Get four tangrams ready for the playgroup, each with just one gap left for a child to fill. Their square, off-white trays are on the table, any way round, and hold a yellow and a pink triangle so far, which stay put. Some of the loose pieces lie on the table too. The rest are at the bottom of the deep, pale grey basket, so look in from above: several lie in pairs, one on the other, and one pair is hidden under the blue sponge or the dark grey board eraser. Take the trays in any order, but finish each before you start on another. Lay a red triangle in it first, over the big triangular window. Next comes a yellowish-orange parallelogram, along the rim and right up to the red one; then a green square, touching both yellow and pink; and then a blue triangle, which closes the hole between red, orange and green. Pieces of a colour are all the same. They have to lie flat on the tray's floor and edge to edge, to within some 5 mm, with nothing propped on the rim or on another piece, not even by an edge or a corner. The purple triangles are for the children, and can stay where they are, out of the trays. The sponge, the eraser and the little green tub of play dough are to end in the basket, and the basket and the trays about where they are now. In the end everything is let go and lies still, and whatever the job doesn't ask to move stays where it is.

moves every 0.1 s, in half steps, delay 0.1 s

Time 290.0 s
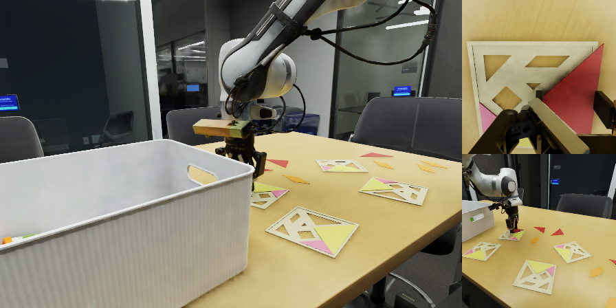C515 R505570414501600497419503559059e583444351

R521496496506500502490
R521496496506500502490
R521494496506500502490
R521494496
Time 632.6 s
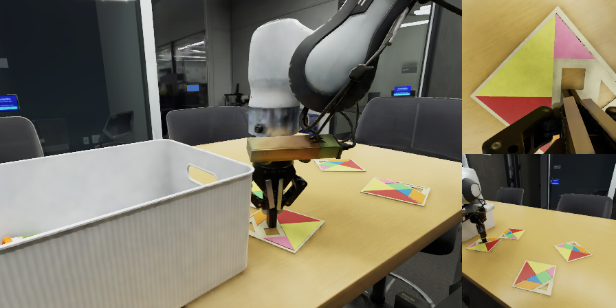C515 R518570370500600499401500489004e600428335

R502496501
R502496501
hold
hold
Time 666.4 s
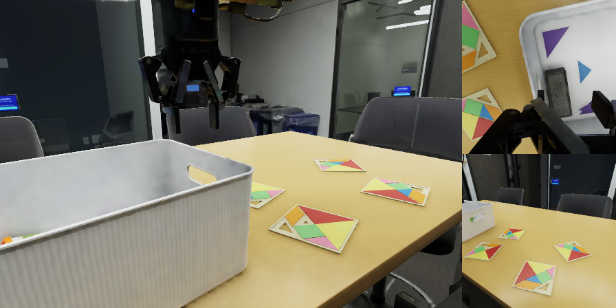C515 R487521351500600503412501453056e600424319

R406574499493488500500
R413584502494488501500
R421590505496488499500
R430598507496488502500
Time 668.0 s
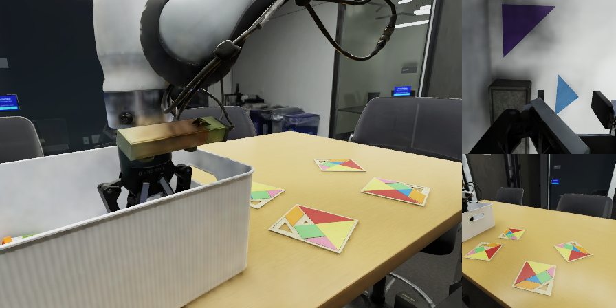C515 R469562347502600499426501433056e576445344

R474538511502506504500
R474536511502506504500
R473536512502506507500
R473534512502506507500
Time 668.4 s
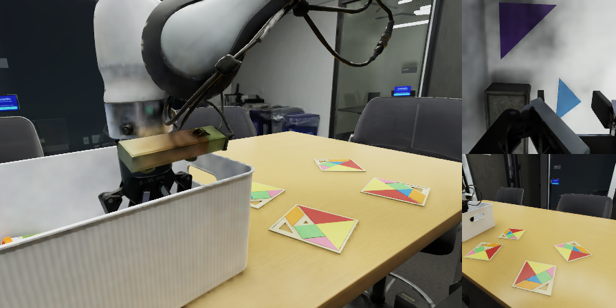C515 R469565347503600499426501433056e575446345

R474528511502506504500
R477524510502508504500
R476520509502508504500
R476518509502506504500
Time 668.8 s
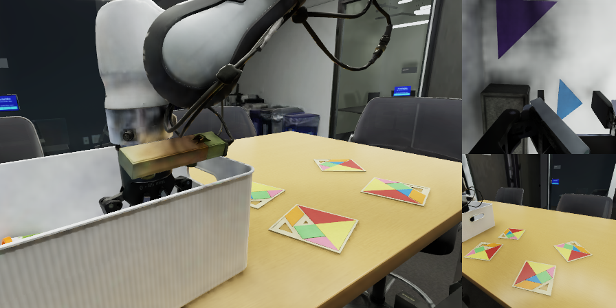C515 R469567347502600499426501433056e574447346

R476516509502506504500
R480516507502506504500
R485514506
R490508503
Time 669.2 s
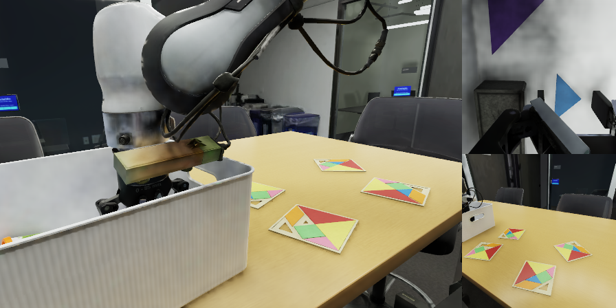C515 R467569348501600500424501435056e573449346

R496502502
R500496500
R503494500
R503494500
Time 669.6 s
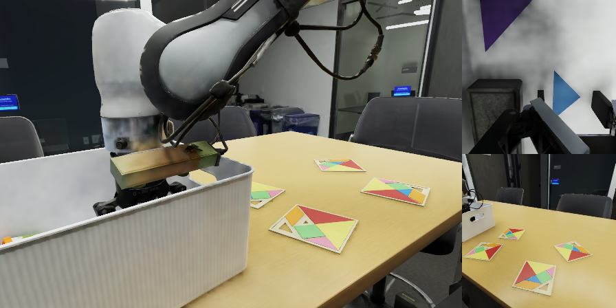C515 R465570349500600500423500436056e572450347

R506496499
R506496499
R506496499
R506496499
R506496499
R506496499
R506496499500498500460
R506496499500498500460
R506498499500498500460
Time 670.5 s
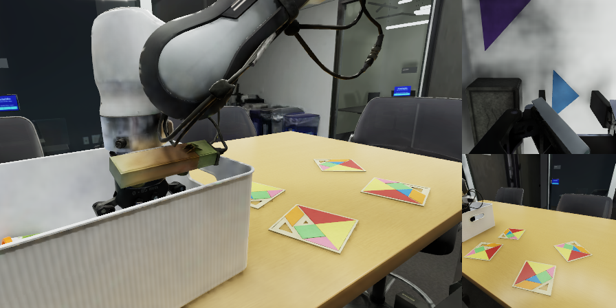C515 R465570349500600500424500436049e572450347

R506500499500498500460
R506500499498498499466
R506500499498500499473
R503500500498500499473
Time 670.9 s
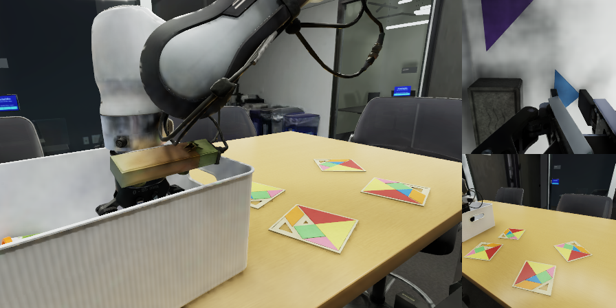C515 R465569349500600500424500435028e572450347

R503500500498500499473
hold
hold
hold
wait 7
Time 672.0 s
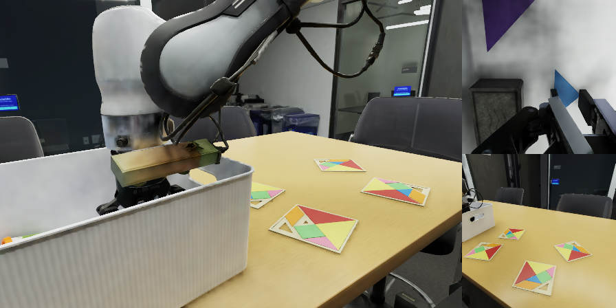C515 R466569349500600500424500436028e572450347

hold
R500480500
R500458500
R502424501502484501490
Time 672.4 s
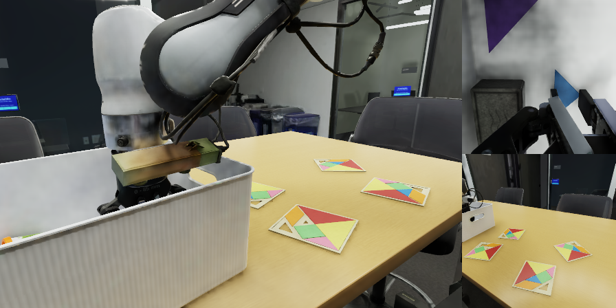C515 R466569349501600500424500435028e573449347

R500396503502468501490
R506378505502456501490
R510372507502450501490
R514374511500448503490
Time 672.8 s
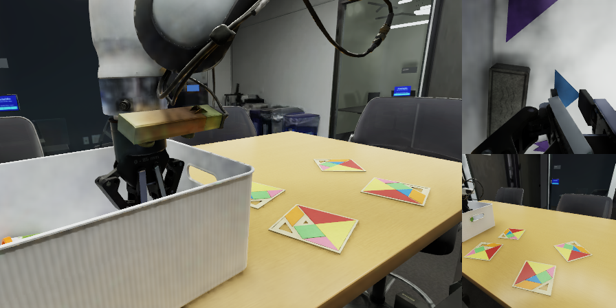C515 R467555348501600499435500424028e577444345

R520378513500448503490
R530384517500448503490
R538388519503446502490
R553398523503446502490
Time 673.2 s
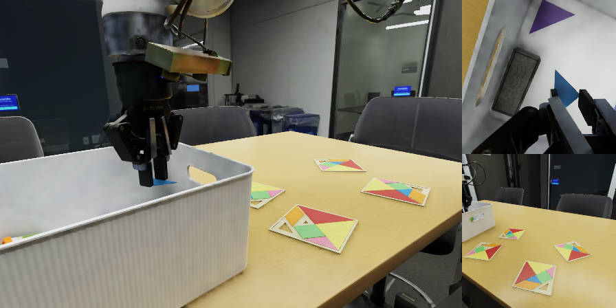C515 R471537350501600499458499409028e585437341

R568406526503446502490
R581428532503450502490
R589446538506454502490
R577464534508464503490
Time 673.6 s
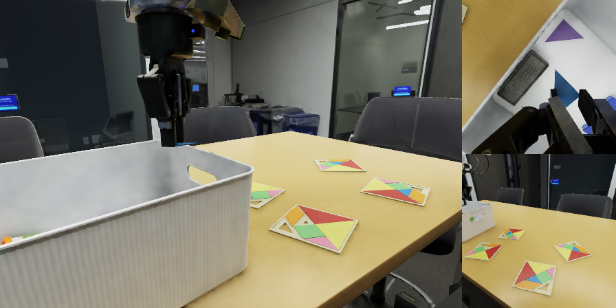C515 R478525352501600497481497402028e594431336

R579482535509464502490
R581492536509462504490
R566498535511468506490
R567506541512466507490
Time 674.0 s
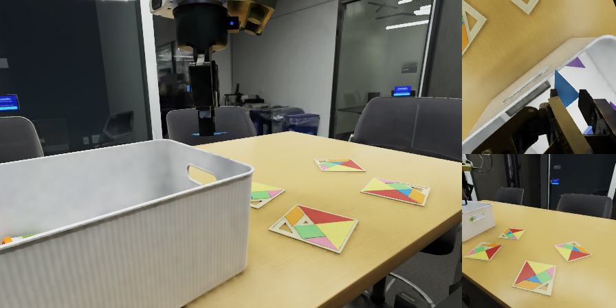C515 R491522355503600494502494400028e601425325

R570514543514464508490
R560512540512468507490
R562518544514466508490
R562524544513462510490
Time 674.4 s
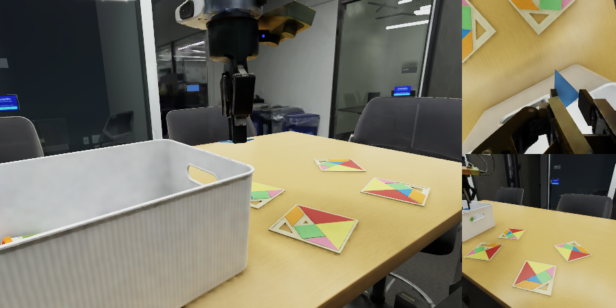C515 R504526358503600495522494403028e604422310

R548522539511466508490
R549528537511464508490e519498462
R547534533508462509490
R538530526508466509490
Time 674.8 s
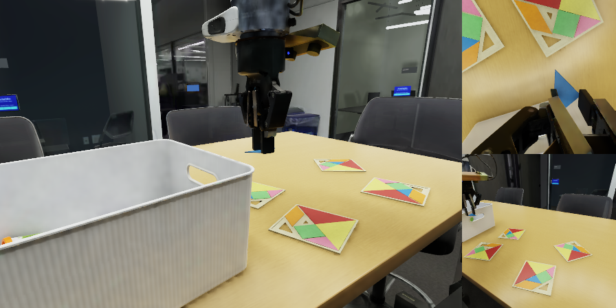C515 R513531362503600496537495407028e605422303

R538538526507464508490
R538542526507460508490
R530536523507464508490
R532544524506464509490
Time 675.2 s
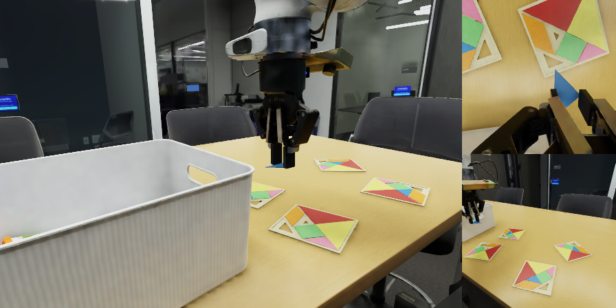C515 R523539366504600497556495417028e607422302

R532550524506460509490
R523544523507466508490
R521552521507464508490
R519560522506460509490
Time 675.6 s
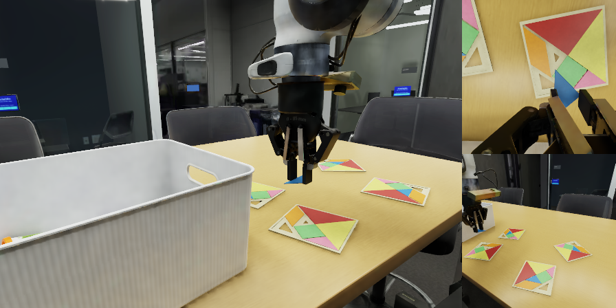C515 R531547368503600497568496427028e608422303

R510556520504464508490
R504560518502474507490
R492558517504484505490
R487554518504490505490
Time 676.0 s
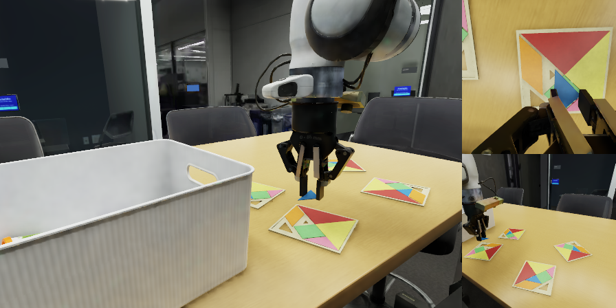C515 R537556369502600498579497439028e608422306

R484548518504494505490
R483540520502498507490
R478532519502500507490
R477526517505500506490
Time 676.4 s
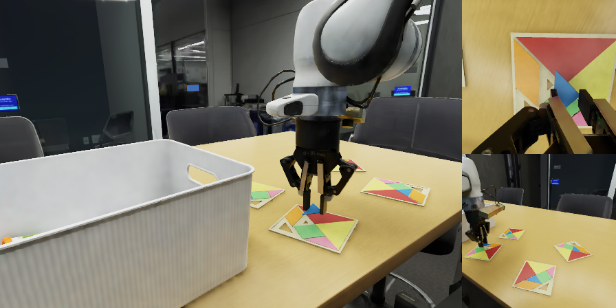C515 R539563369502600498581497442028e607422312

R474524518505502506490
R474522515505502506490
R474522515504502505490
R472522514504502505490
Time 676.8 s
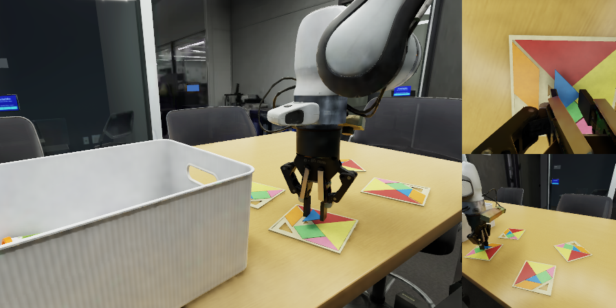C515 R539566370502600498582497443028e606422316

R472516514504502505490
R471510515502504507490
R471504515504504508490
R470502517505504506490
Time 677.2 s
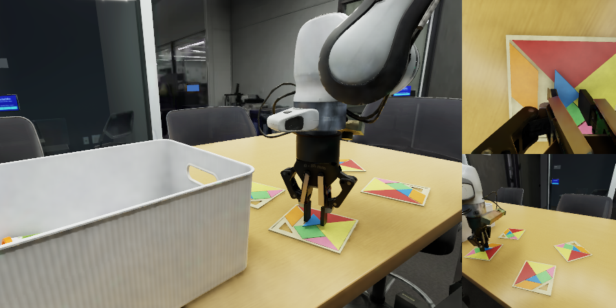C515 R540568369503600498582497443028e606423319

R471500515505502506490
R471500515505502506490
R474502511504502505490
R480500507
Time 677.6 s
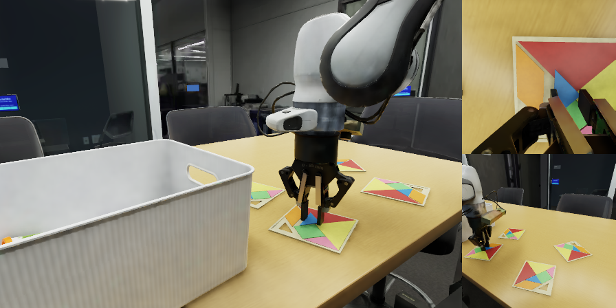C515 R538569371501600500581499442028e605423320

R486500505
R492498504
R496498502
hold
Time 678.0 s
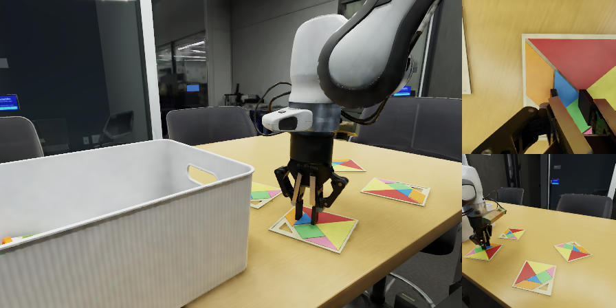C515 R536569372500600500581500441028e605423322

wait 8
R504500498
R504500498
R504502498
R504502498
R504502498
R504500498
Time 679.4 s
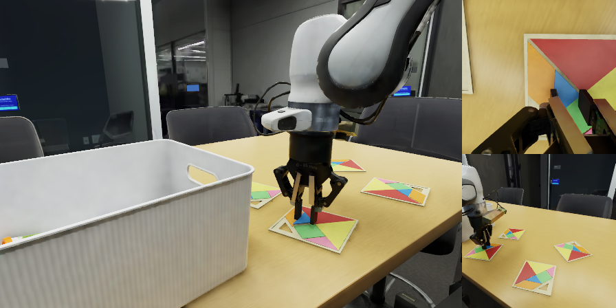C515 R536569372500600500581501442028e605423322

R504502498
R504502498
R502500497
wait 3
R501498498500500500514
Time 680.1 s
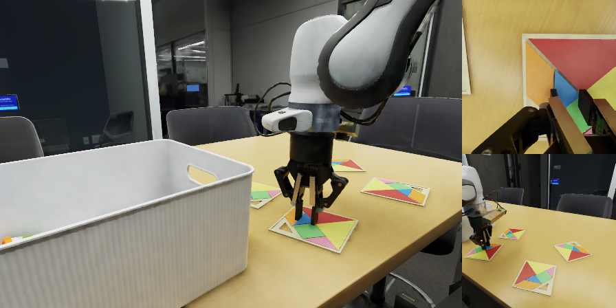C515 R536569371500600500581500442028e605423322

R500498500500500500509
R502498501500500500509
hold
R502498501500500500482
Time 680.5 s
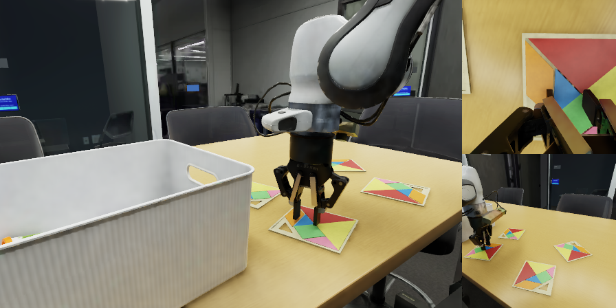C515 R536569371500600500581500442037e605423322

R500498500500500500482
R500498500500500500484
R500498500500500500494
R500484500500500500540
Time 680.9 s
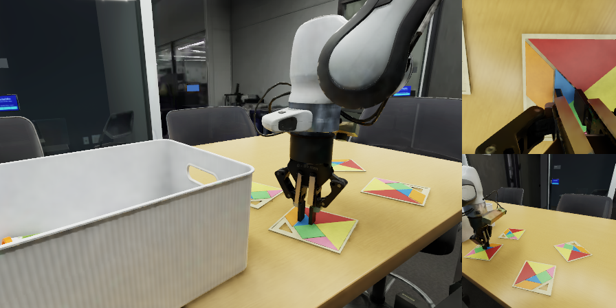C515 R536569371500600500581500442018e605423322

R500472500500500500540
R500424500500498500540
R499382502500496500540
R495394504502496501540
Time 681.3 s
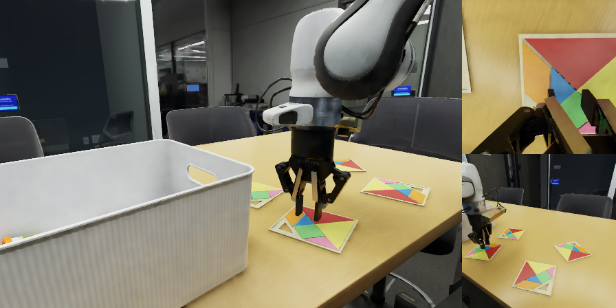C515 R537565371500600499580499440038e606423317

R495424504503494502540
R499464502502494501537
R500492500499496502529
R502504501496496502520
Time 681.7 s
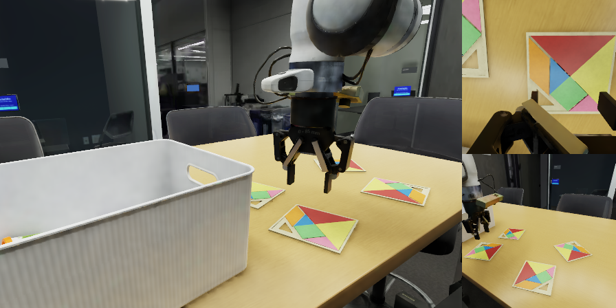C515 R536553371501600502580500440072e609422304

R502508501496496502512
R500506500
R497506500
R497504500
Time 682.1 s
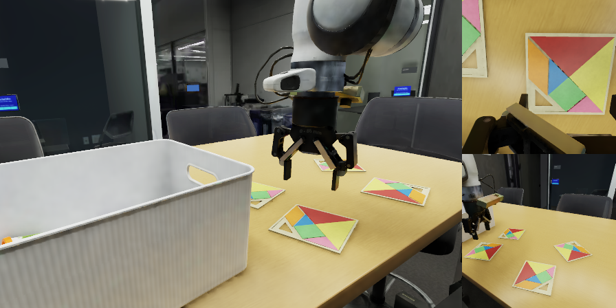C515 R536553371500600501581500442088e609422303

R496504502
R496502502
R495500504
R496500505
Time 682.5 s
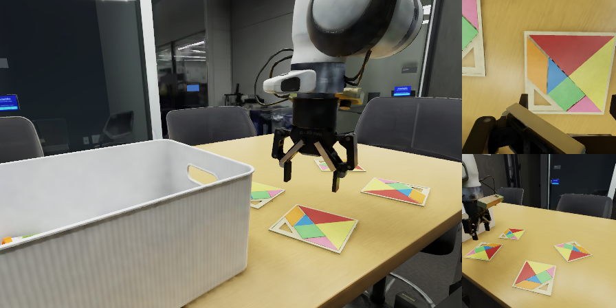C515 R536553371500600500581500442088e609422304

R496498505
R496498505
R495498504
R495498504
R496500502
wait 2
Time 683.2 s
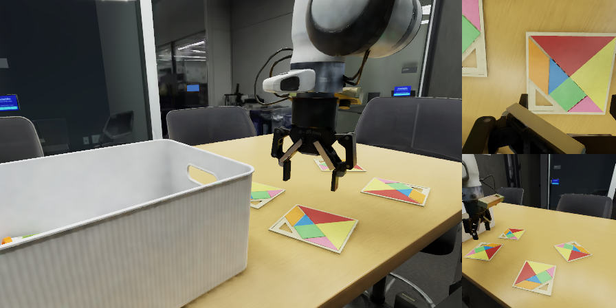C515 R536553371500600500581500442088e609422304

hold
hold
hold
hold
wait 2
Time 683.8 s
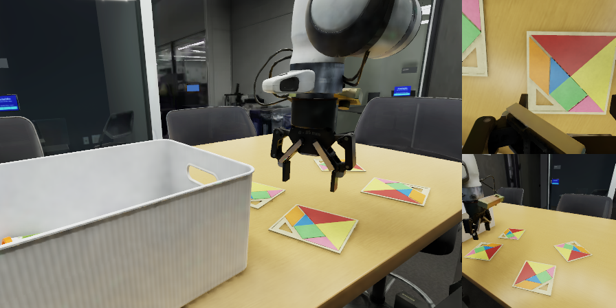C515 R536553371500600500581500442088e608422305

hold
hold
hold
hold
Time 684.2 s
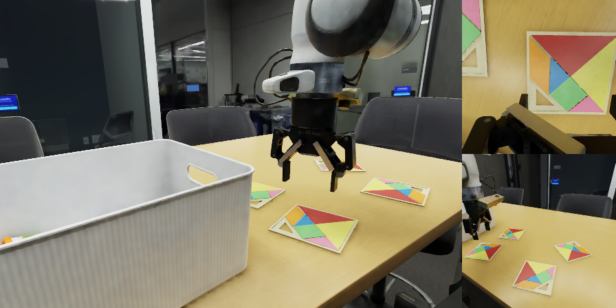C515 R536553371500600500581500442088e608422305

hold
hold
hold
hold
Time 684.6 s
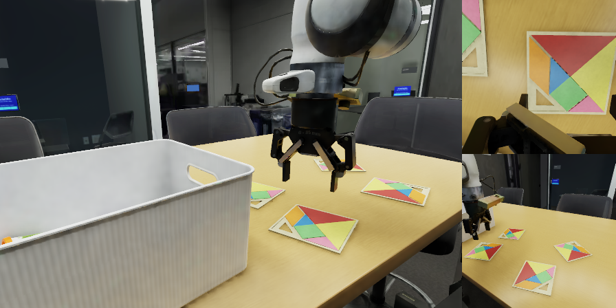C515 R536553371500600500581500442088e608422305

hold
hold
